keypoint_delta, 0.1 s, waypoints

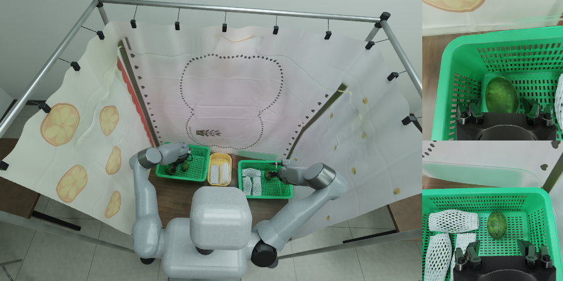R 438 1312 536, 0 94 34, 100 0 -1, 68. L -248 1433 615, -35 93 -9, 11 14 98, 74. Camera 1468, 2 85 52, 100 -2 0

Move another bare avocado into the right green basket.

R500500499490500499510500497 L501501499499498489501501513
